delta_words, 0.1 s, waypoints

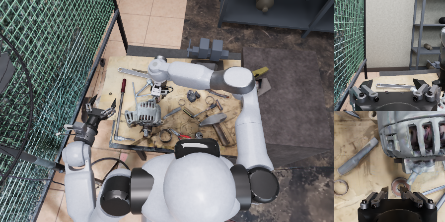R -58 1137 538, -5 100 1, -99 -6 13, 26. L -288 923 446, 22 26 94, 97 -3 -22, 90. Camera 1161, -1 93 38, 100 1 0

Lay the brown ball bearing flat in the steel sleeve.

R down 5 tipaway 0 close 26
